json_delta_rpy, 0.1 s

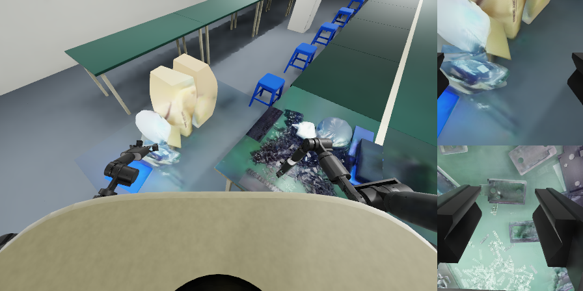R 486 -407 30, -1 1 -100, 56 -83 -1, 37. L 608 416 186, 75 2 -66, 1 -100 -3, 78. Base. Camera 120 0 936, 54 0 -84, 0 -100 0

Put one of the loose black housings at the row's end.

{"right": {"position": {"x": -0.3, "y": 0.3, "z": -1.7}, "rotation": {"roll": 0.0, "pitch": 0.1, "yaw": -0.2}, "grip": 0.50}}
